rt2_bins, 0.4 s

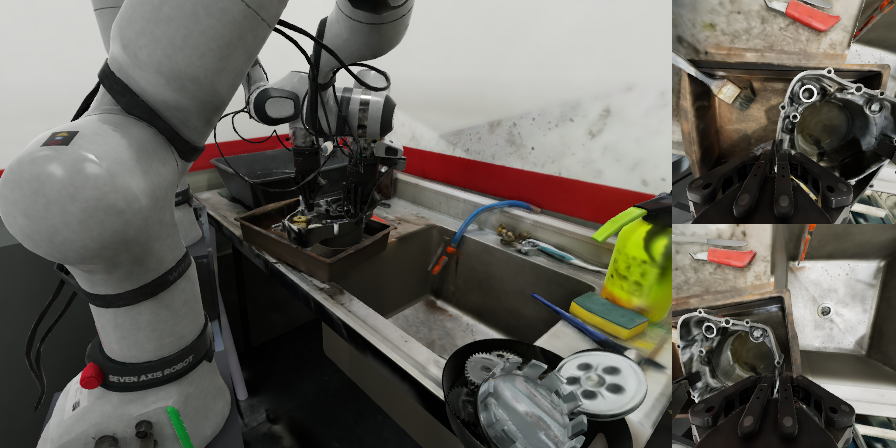R 446 97 129, -4 6 -100, 32 -94 -7, 7. L 364 247 121, 1 -4 -100, 47 -88 4, 6. Camera 65 -701 503, 34 85 -40, 93 -37 0

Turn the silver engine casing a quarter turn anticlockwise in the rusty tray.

0 136 131 123 127 128 146 255 126 124 124 127 128 145 255
